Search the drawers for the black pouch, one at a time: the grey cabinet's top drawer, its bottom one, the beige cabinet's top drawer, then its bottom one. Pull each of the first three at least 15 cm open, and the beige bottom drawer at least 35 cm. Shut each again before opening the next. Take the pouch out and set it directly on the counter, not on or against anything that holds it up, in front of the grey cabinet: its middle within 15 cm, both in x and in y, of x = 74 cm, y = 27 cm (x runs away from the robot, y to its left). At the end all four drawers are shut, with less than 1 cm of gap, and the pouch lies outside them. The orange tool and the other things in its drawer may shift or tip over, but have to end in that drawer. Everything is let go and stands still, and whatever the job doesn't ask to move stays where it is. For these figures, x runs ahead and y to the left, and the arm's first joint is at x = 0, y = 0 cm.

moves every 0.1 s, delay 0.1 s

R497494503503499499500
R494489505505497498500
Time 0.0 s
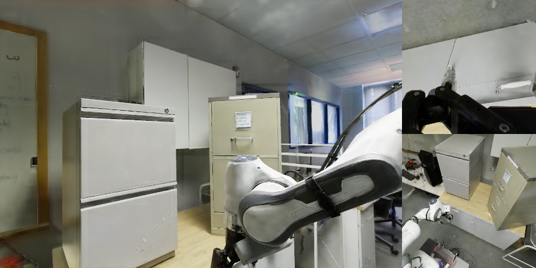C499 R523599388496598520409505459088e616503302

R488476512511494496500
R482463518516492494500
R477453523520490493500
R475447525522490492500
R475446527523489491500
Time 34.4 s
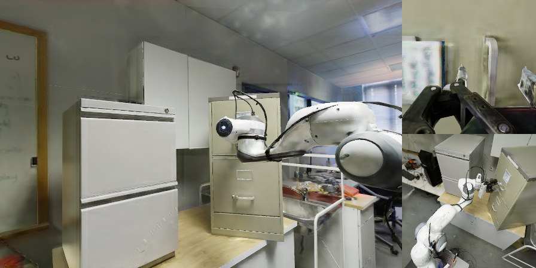C499 R556500511539513591497599487067e596512354

R502498498
R502500498
R502501498
R501501497
R501501497
R501501497
R501501497
R501501497
R501501497
R501501498
R502501498
R502501498
R502500498
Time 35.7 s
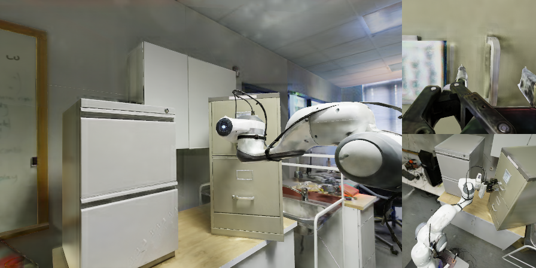C499 R556500511539513591497599487067e596512354

R501499498
R501499498
hold
hold
hold
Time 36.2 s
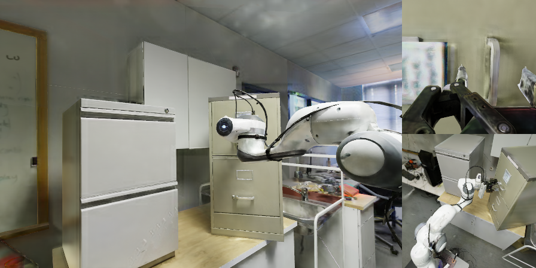C499 R556500510539512591498599487067e597511354

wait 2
R501501505500500501491
R503501509500500501491
R504501513500500501485
R504502517500499501491
R501501517500499500483
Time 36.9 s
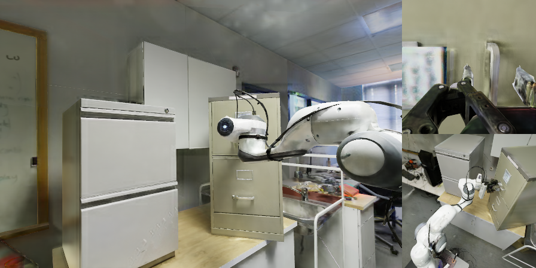C499 R558500511540513591498599487052e597511354

R498501517500499500489
R495499514500498500476
R494498512501498500484
R494497511501498500464
R494496510501498500474
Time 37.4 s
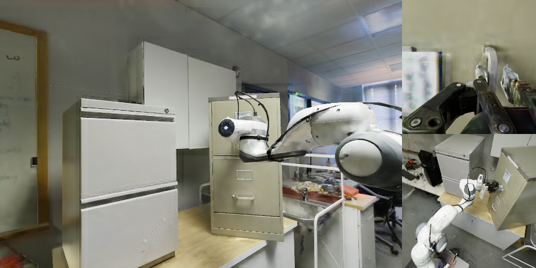C499 R559501512540513591497599487022e597512355

R493496508501498500483
R493498506500498500489
R491498500500498500489
R490498493500498500489
R486498479
R483498466
R480498451
R477498439
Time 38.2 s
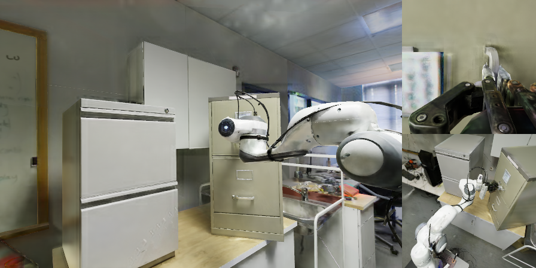C499 R559501511540513591497599487011e597511353

R476498434
R475498430
R475498428
R475498429
R475498429
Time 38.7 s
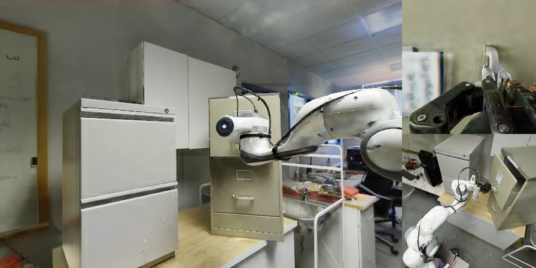C499 R555501495540513591497599487011e599506341

R475497431
R476497436
R479497447
R481497453
R482497459
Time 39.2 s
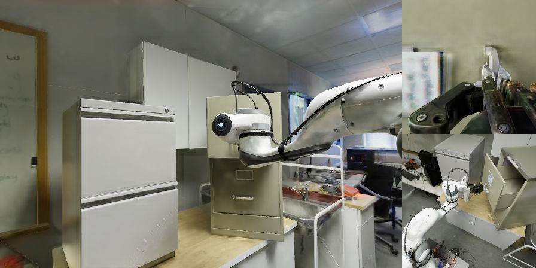C499 R551501479540514591497599486011e601503328

R483497463
R484497466
R484497468
R485497472
R486497473
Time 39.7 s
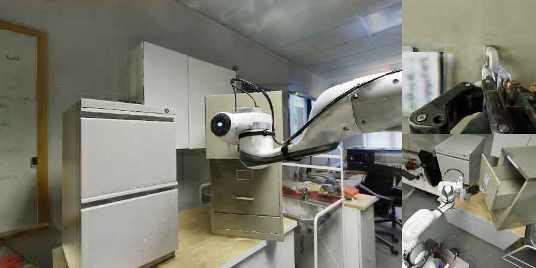C499 R550501472540513591497599487011e603502323

R486497474
R486497473
R486497473
R486497475
R487496477
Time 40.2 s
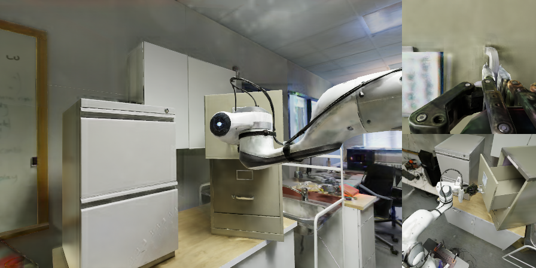C499 R549501469539513591497599487011e603502321

R487496480
R488496482
R488496482
R488496482
R488496482
R488496482
R490496490
R492496498
R495496513
R498496527
R499496529
R502496543
R505496557
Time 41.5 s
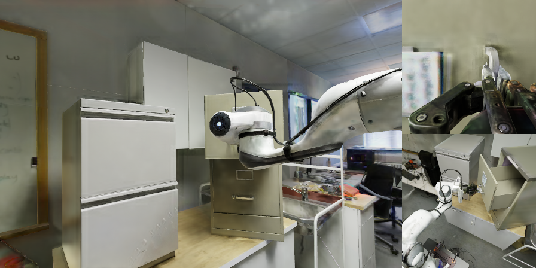C499 R549501469539514591497599487011e603502321

R507496564
R509496572
R509496575
R509496573
R509496573
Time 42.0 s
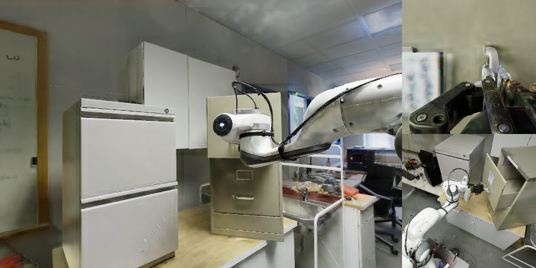C499 R552501483539514591497599487011e601503331

R509497572
R508497569
R507497566
R506497563
R504497555
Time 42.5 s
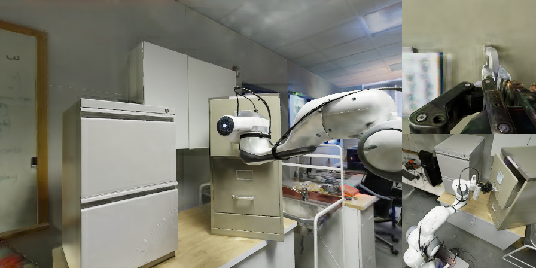C499 R556501500539514591496599486011e599507344

R503497548
R501497540
R499497534
R498497530
R498497528
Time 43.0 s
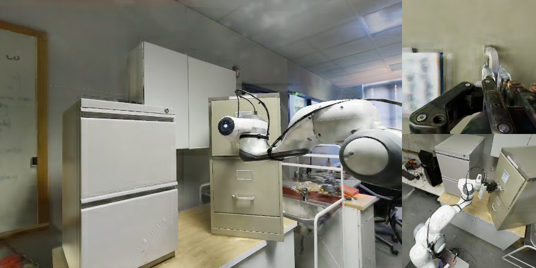C499 R559501510540515591496599486011e597511353

R497498526
R497498525
R497498524502498499490
R497498523502498499490
R496498523502498499490
